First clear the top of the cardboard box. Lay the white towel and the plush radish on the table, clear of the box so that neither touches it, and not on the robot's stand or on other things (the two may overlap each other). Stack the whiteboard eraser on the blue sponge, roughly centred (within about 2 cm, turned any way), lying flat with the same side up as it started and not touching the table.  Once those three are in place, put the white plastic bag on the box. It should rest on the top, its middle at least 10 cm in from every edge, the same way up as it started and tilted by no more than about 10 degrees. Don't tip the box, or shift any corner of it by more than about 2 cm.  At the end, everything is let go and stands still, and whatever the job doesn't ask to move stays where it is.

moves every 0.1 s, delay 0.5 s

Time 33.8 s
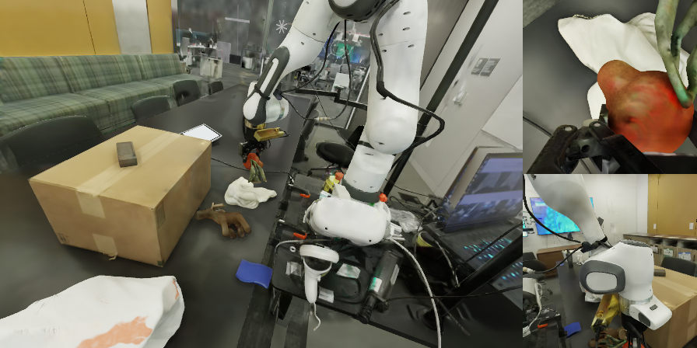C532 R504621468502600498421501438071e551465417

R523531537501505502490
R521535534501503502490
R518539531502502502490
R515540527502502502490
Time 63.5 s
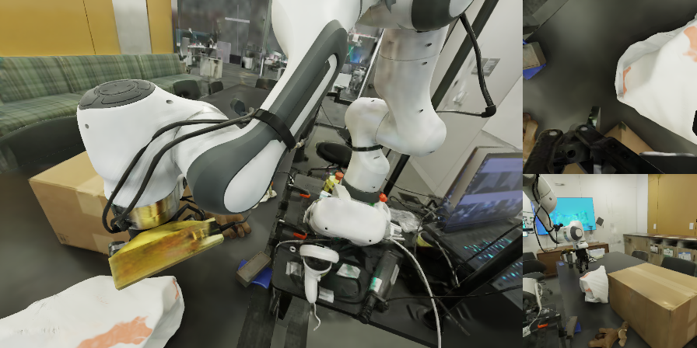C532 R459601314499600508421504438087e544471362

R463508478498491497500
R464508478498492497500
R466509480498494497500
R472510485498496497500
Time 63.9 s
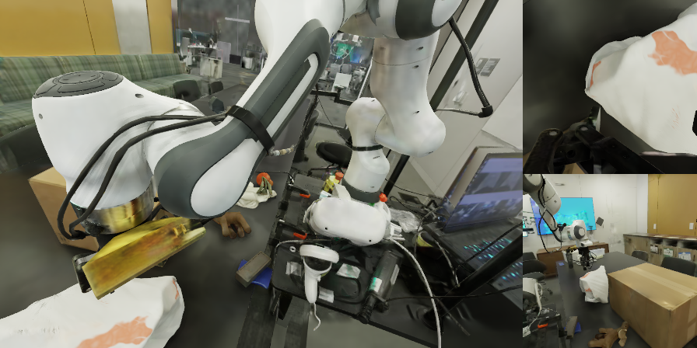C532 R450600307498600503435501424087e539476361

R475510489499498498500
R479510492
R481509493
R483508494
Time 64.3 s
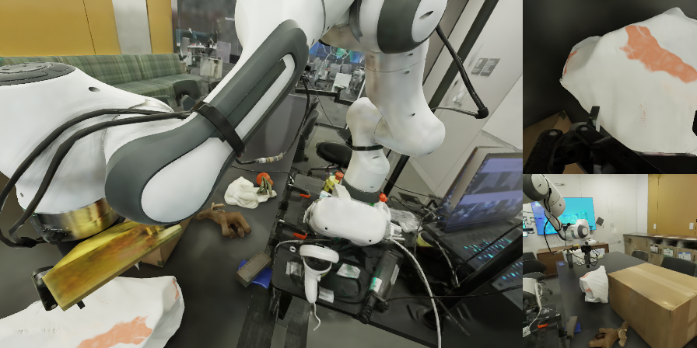C532 R442599301498600501442500418087e535482359

R483508495
R484508495
R484509495
R487509497
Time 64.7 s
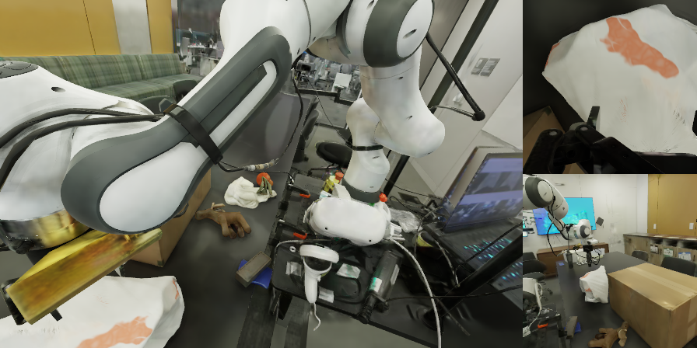C532 R438599297498600500445499417087e531487357

R489509499
R491509501
R493509501
R494508502
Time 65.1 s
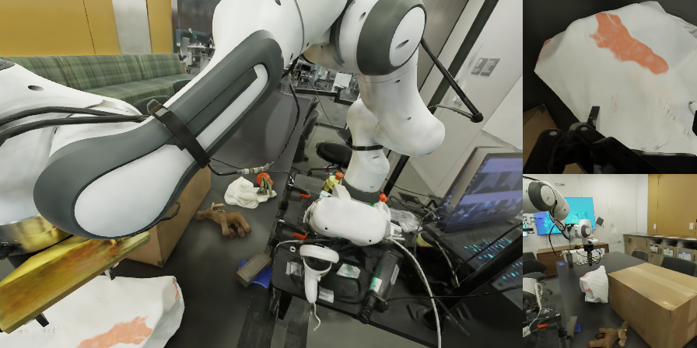C532 R435599295498600500445499417087e530489356

R494508502
R494507502
R495505502
R497503502
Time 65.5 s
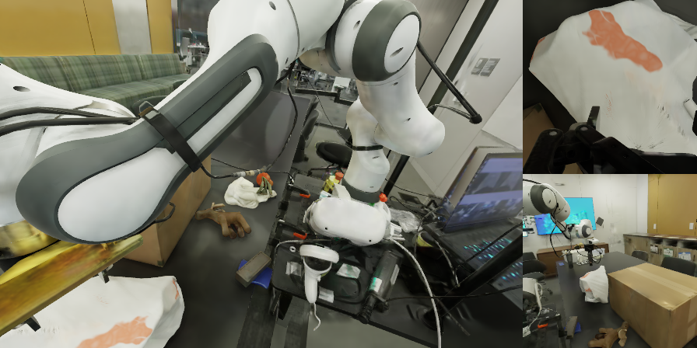C532 R433599294498600500445499417087e529492356

hold
hold
R501498500
R501498501
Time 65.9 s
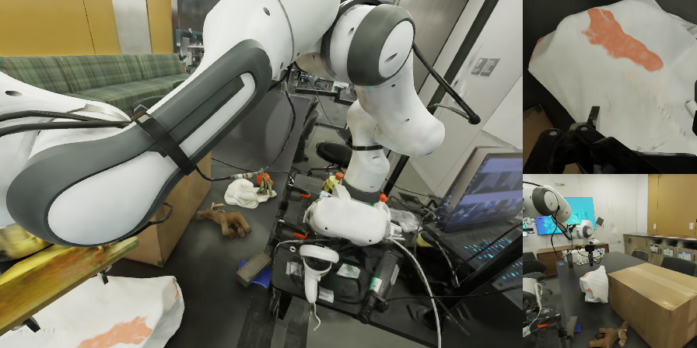C532 R432601295500600500444500417087e528493355

R501499502
R501499502
R501499502
R501499501
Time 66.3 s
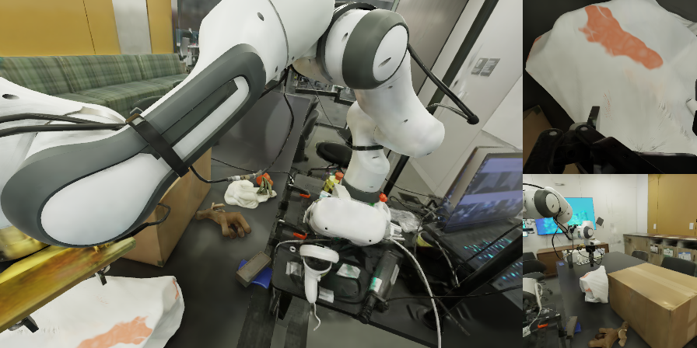C532 R432602295500600499444500417087e527495356

hold
hold
hold
hold
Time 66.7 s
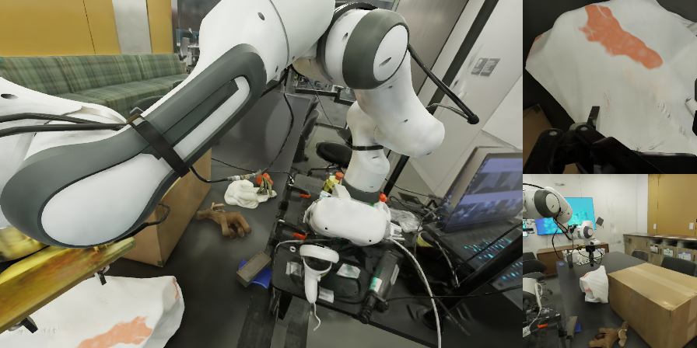C532 R432602295500600500444500417087e527495356

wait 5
R504514502500500500482
R507528502500499500482
R507537502500498500485
R504536500
R499534497
R496530496
R493526495
R493523495498499502500
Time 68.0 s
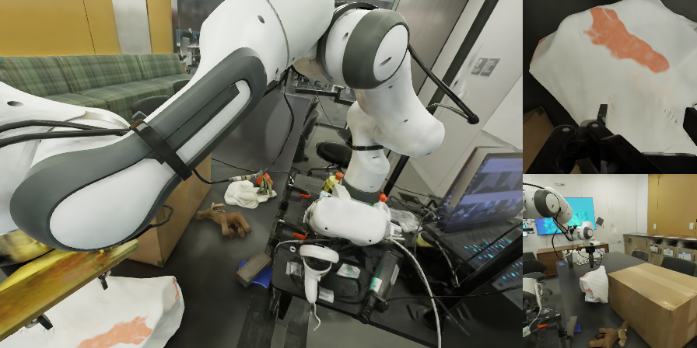C532 R434606296502600501444502417069e527495356

R492520495498499503500
R491518494498499503500
R491517495499499503500
R491517495
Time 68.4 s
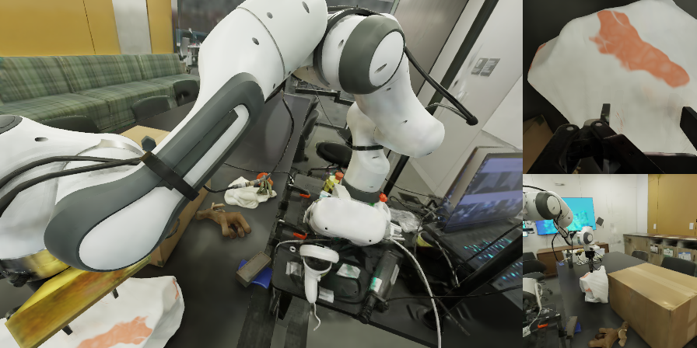C532 R436613297502600501445503417069e526497355

R491518495
R490515494498499503500
R490512494498500503500
R490509494498500503500
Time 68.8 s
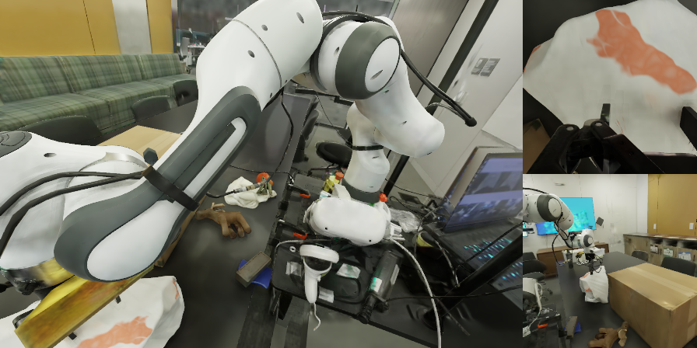C532 R436617297502600501445502417069e525499355

R490508494
R490508494
R490508494
R492507495
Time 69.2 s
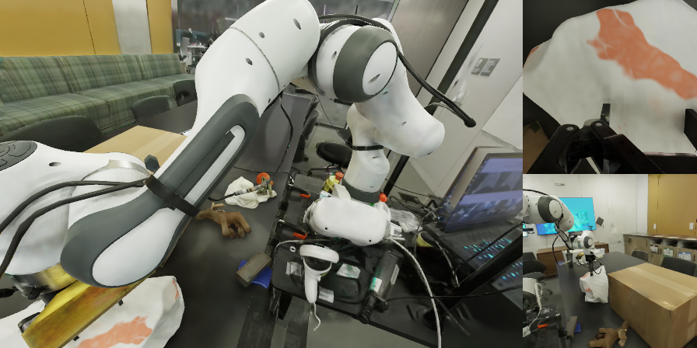C532 R437620297502600501445503417069e525500354

R493505497
R495503498
R497501499
hold
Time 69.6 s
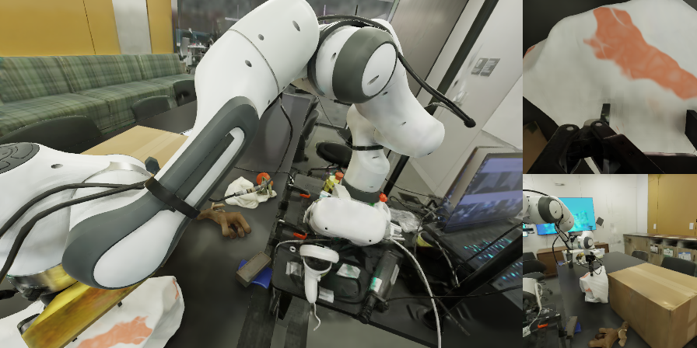C532 R436620296501600500445501417069e524501354

hold
R502499500
R502499500
R502499501
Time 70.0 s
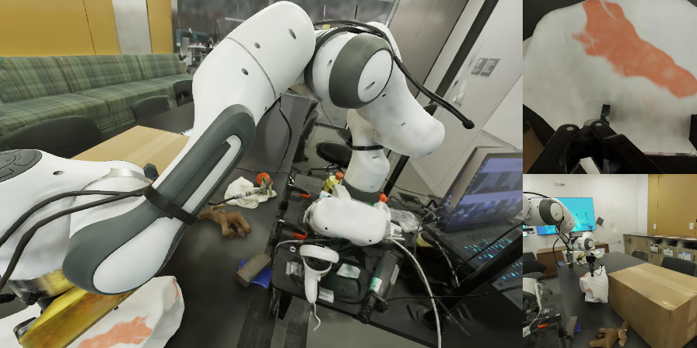C532 R434622296500600500445500417069e524502354

R502499501
R502499501
R502499501
R502499501
R502499501
R502499501
R502499501
R502499501
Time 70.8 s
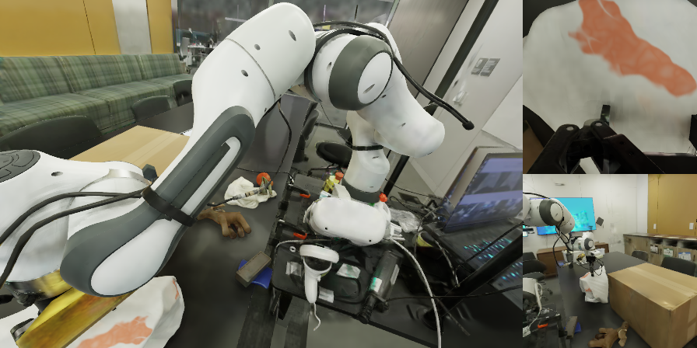C532 R434622295500600500445500417069e524503354

R502499501
R502499501
R502499501
R502499501501499499460
R502499501501499499460
R502498501501499499460
R501498501500500499460
R500498501500500500460
R500498501500500500464
R500499501500500500474
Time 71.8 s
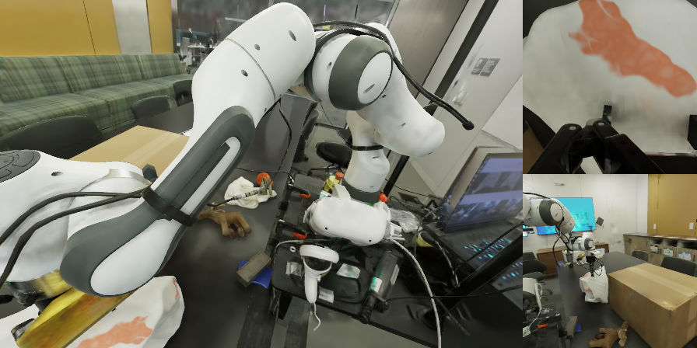C532 R434622295500600500445500417056e524503354

R500500501500500500482
R500500501500500500482
R500500501500500500482
hold
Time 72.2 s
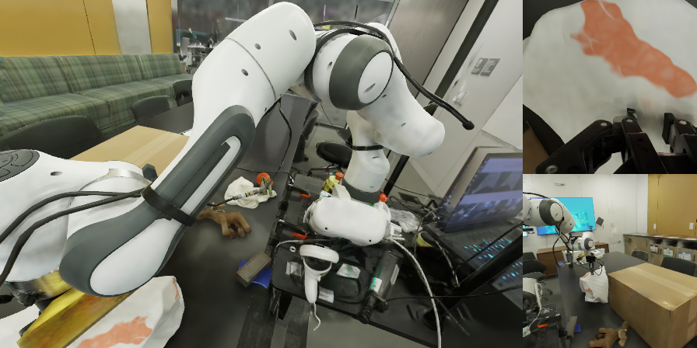C532 R434621295500600500445500416018e524503354

R501500500
hold
hold
hold
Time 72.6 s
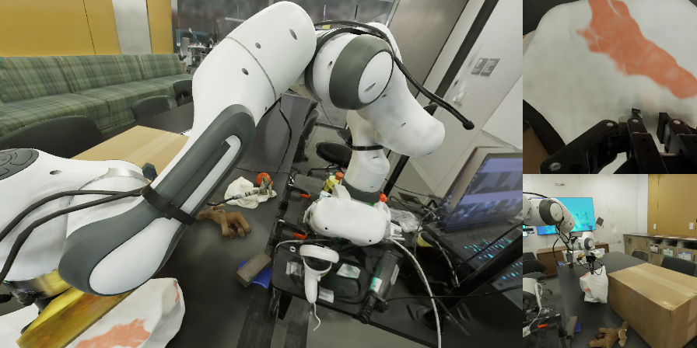C532 R434621295500600500445500416018e524502354

hold
hold
R499478499
R499456499
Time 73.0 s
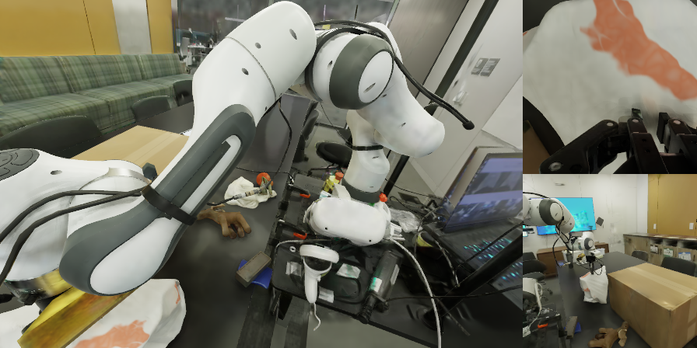C532 R434621296500600500445500416018e524502354

R500436500
R502424500
R504422500
R505425500
R506428500
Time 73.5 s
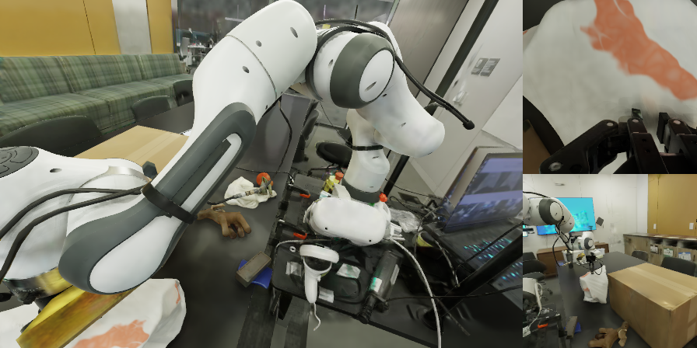C532 R434618295500600500445500416018e525500354

R505431499
R503431499
R501431497
R497431502500499499490
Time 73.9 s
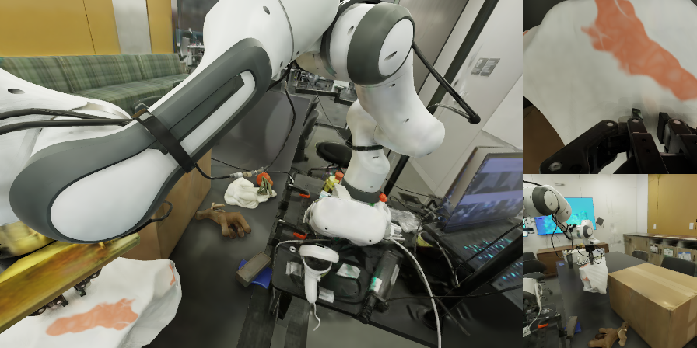C532 R433594296499600500445500416018e529490357

R495432506500498499490
R490437519499496500490
R485443531499495500490
R482457540499496500490
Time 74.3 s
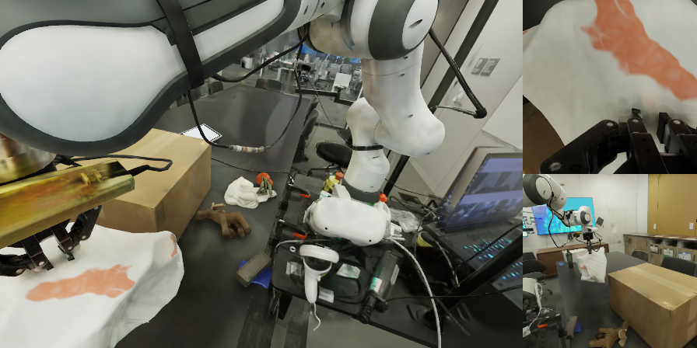C532 R435572297500600500445500416018e534482359

R482468543499496499490
R483477541499496499490
R483484541499496500490
R483487541499497500490
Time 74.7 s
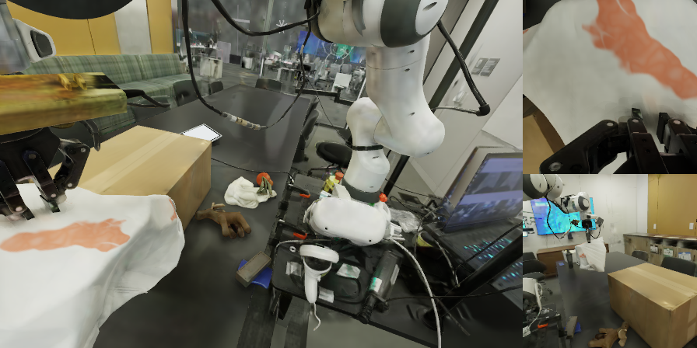C532 R434551301500600501448501414018e537478362

R484488542500497500490
R485491544500497500490
R486492545500496500490
R486494546499496500490
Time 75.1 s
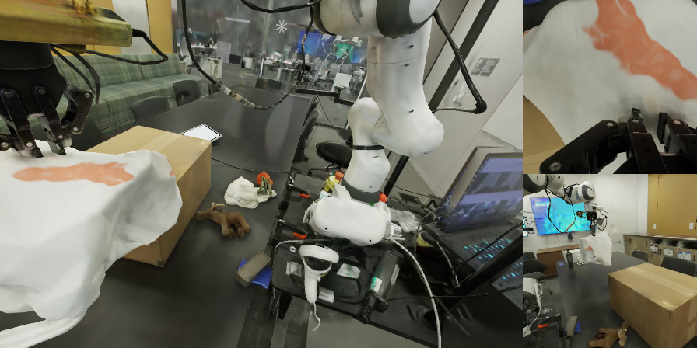C532 R430542315500600500452501412017e537475367

R487496547499496500490
R487498547499496500490
R487499547500497500490
R487501546500497500490
